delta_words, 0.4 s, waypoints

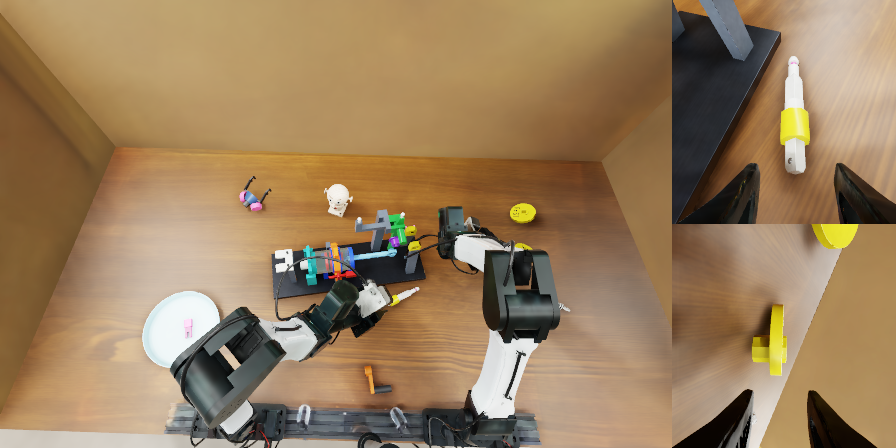R 442 838 386, 92 38 13, 33 -89 31, 32. L 104 849 244, 74 57 37, 45 0 -89, 42. Camera 895, 0 87 49, 100 0 0

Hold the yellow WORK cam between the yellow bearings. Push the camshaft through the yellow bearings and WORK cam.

R right 1 near 3 tipaway 0 close 1 L right 1 down 1 tipaway 0 open 1
